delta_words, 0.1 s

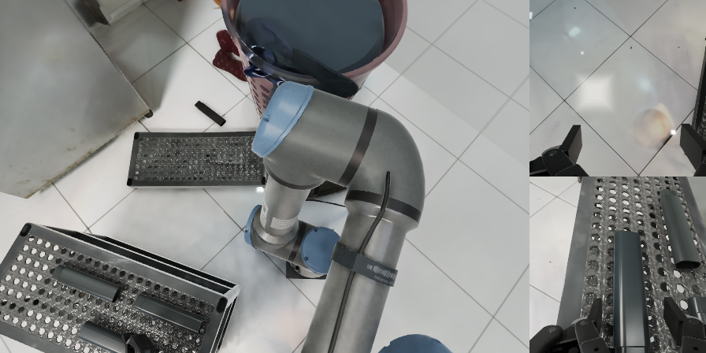R -275 608 -165, -61 69 39, 31 -25 92, 58. L -239 511 -493, -48 88 0, 3 1 100, 88. Camera 999, 0 95 30, 100 0 0

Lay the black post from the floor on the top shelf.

R up 27 away 9 tipaway 0 open 1
